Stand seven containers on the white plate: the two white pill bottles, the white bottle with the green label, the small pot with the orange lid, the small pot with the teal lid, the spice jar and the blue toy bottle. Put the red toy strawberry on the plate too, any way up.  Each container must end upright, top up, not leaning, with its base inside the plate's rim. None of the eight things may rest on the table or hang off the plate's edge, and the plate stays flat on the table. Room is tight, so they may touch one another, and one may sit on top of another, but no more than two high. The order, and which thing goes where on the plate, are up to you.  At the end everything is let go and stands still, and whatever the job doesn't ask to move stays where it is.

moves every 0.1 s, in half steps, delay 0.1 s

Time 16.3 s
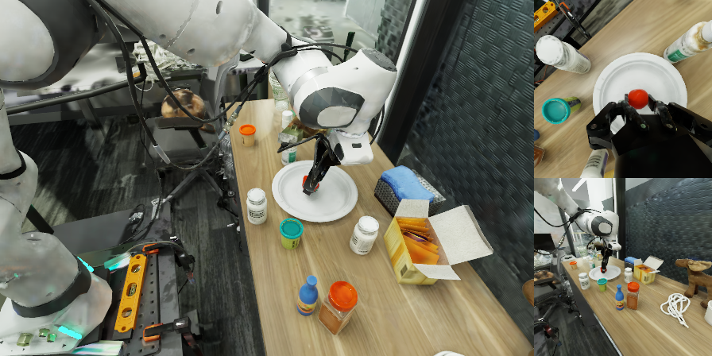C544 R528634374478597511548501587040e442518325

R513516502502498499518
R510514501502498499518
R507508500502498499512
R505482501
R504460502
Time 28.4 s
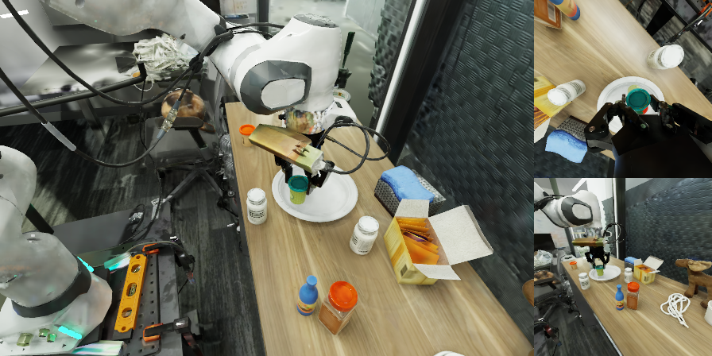C544 R519621362500600499422500563051e419506320

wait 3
R505508509
R508514514
R511522519
R514528524
R517536525
R520538525
R521540523
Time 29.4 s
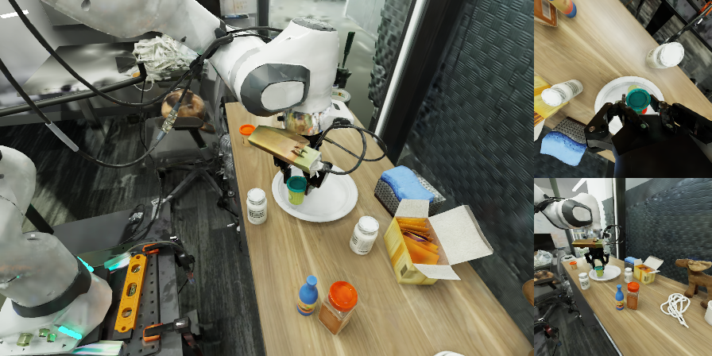C544 R518623363499600499422500563051e420506320

R520538518
R519530516
R518520515
R517514513
R517510513
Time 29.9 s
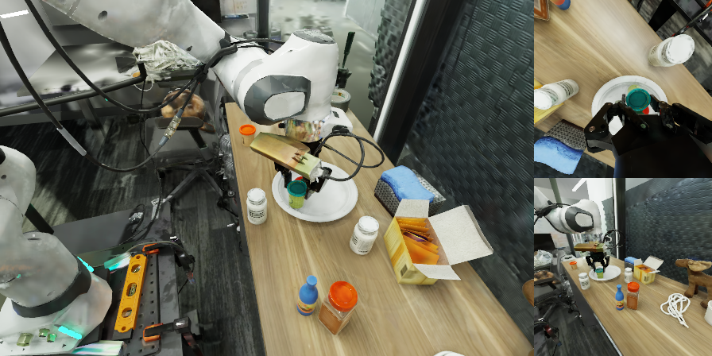C544 R519627364499600499422500563051e423507321

R517508513
R515508514
R514508512
R511506510
R509506506503500501518
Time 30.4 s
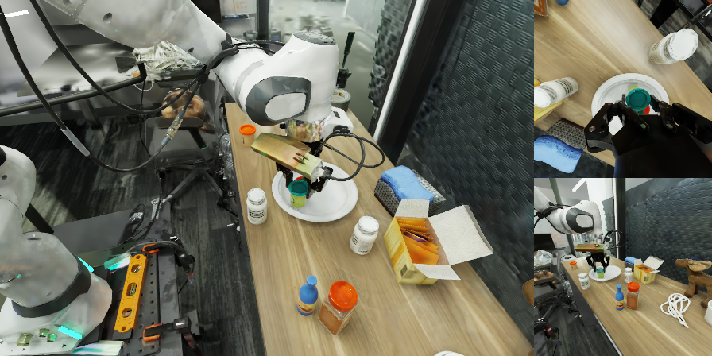C544 R520628365500600499422500563051e424507322

R505506501500500500518
R502504499500500500518
R499502498500500500512
R496488498
R492476495
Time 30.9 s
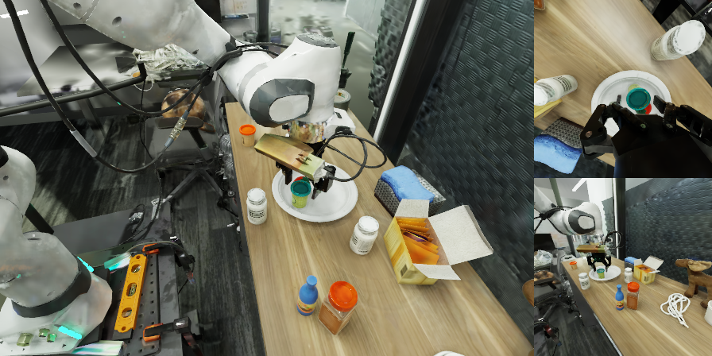C544 R521629366500600500422500563069e425508322

R485454490501508502500
R473436486501516502500
R449424474499526503500
R428418466499534503500
R405434459500538504500
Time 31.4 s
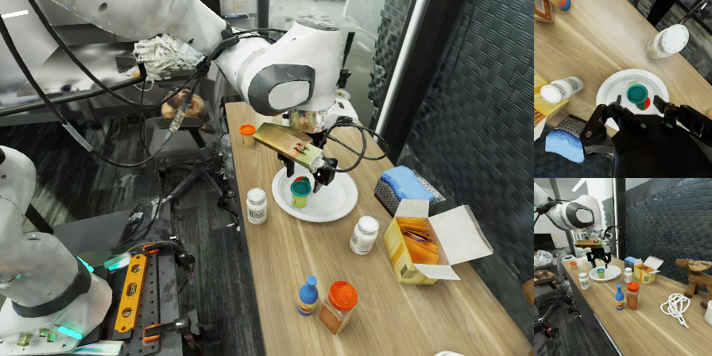C544 R522622366501600499427501569069e421507321

R388452453502540503500
R401472460503530505500
R402486461503524505500
R410492463505520504500
R414496466505518504500
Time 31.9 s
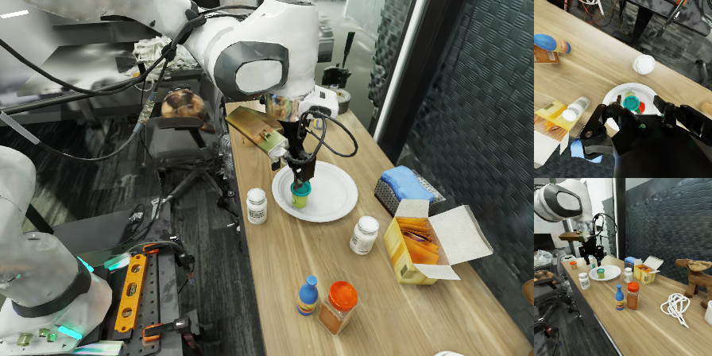C544 R510614361502600498442502581069e408503317

R424496471505514504500
R432496473504510502500
R442498477504506502500
R446498481504504502500
R450500483504504502500
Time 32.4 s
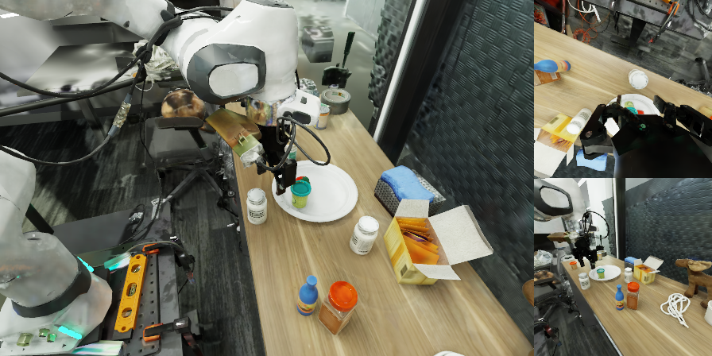C544 R502614357501600498447502585069e400502315

R454500486505504501500
R454500486505504501500
R454498486505502501500
R459498487505502501500
R466498490505502501500
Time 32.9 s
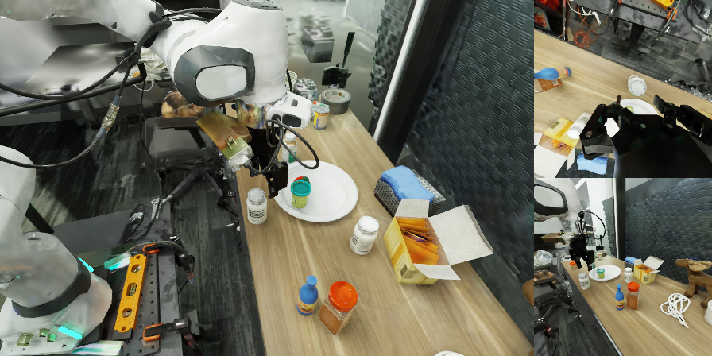C544 R498614355501600497447503585069e396502314

R471498494505502501500
R474500495507502503500
R475500497507502503500
R476500496507502503500
R480500494
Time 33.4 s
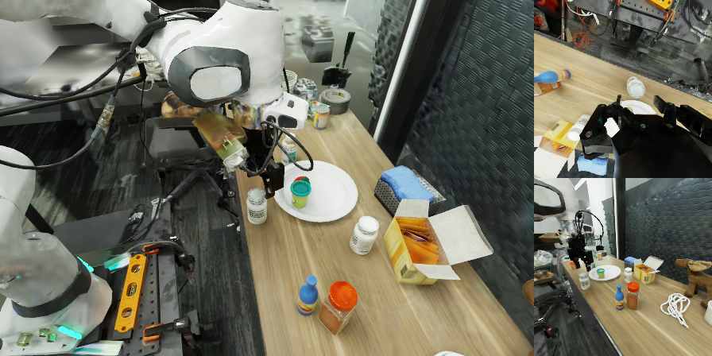C544 R497614355500600498448502586069e395502313

R486498492
R492498495
R498498497
hold
hold
